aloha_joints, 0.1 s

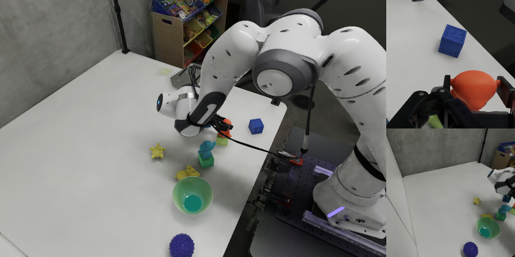R joints 8 50 -12 -100 -29 104 -41, 460 -172 126, -61 -57 -55, -76 61 21, 61. Camera 257 523 892, 32 -58 -75, -88 -47 0
[0.139, 0.880, -0.207, -1.737, -0.509, 1.809, -0.724, 0.70]

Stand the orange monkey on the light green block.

[0.140, 0.889, -0.202, -1.717, -0.520, 1.794, -0.718, 0.24]
